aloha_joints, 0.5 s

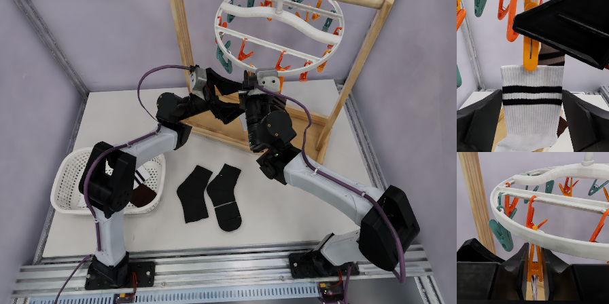R joints 41 82 61 46 35 -15, 394 -100 409, 93 6 36, 6 -100 1, 15. L joints -30 119 84 68 51 -27, 395 -85 330, 6 -93 35, -100 -7 -2, 72. Camera -126 -29 888, 52 -1 -85, -5 -100 -2
[-0.519, 2.071, 1.465, 1.195, 0.887, -0.476, 0.84, 0.709, 1.428, 1.059, 0.805, 0.602, -0.268, 0.17]

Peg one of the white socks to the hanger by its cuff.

[-0.514, 2.051, 1.498, 1.119, 0.895, -0.473, 0.78, 0.709, 1.428, 1.059, 0.805, 0.602, -0.268, 0.00]
